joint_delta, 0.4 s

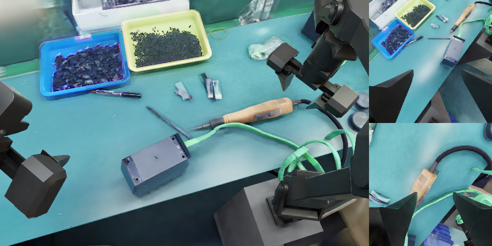R joints -23 85 64 -72 0 39, 217 -401 110, -4 2 -100, -88 -47 2, 60. L joints -52 76 95 -80 0 1, 173 89 301, 30 -39 -87, -79 -61 0, 79. Camera -3 -66 683, 37 -11 -92, -28 -96 1

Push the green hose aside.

R569504476528495727499 L500500500500500500499
